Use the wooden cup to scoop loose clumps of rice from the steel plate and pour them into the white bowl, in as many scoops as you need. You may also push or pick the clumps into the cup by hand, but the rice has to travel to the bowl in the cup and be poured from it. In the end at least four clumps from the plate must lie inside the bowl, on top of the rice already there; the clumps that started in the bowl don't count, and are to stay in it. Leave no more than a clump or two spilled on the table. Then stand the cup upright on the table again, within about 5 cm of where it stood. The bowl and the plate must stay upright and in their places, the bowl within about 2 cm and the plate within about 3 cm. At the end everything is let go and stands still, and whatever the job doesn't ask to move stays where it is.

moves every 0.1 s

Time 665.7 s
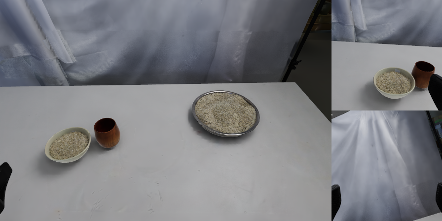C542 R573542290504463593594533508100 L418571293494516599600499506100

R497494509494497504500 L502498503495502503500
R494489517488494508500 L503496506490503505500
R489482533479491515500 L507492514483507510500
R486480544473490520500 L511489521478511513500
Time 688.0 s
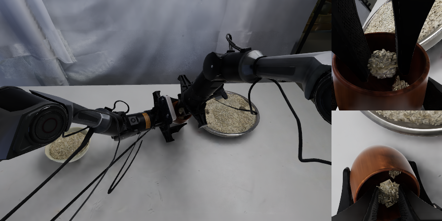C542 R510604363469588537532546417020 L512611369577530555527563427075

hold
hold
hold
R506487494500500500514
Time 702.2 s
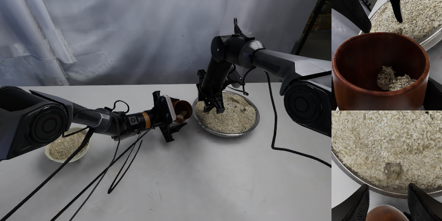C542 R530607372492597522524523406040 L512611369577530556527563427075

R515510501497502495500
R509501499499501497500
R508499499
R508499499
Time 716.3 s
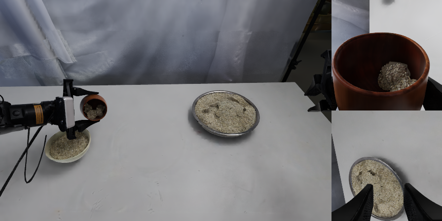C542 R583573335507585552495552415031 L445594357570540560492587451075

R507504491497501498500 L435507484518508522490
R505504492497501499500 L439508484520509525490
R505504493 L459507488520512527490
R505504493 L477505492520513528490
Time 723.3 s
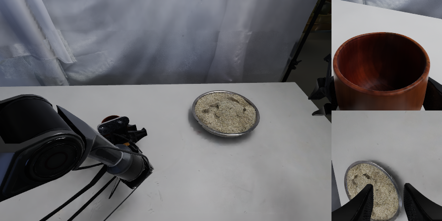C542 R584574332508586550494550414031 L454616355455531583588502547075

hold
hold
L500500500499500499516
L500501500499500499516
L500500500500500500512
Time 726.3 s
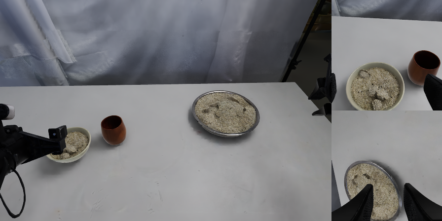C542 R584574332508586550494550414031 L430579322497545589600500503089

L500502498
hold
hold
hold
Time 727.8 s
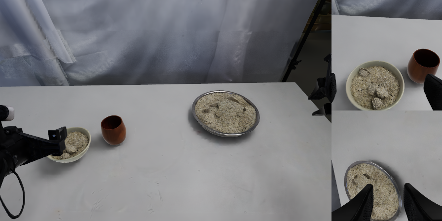C542 R584574332508586550494550414031 L430580322498545589600499503089

done
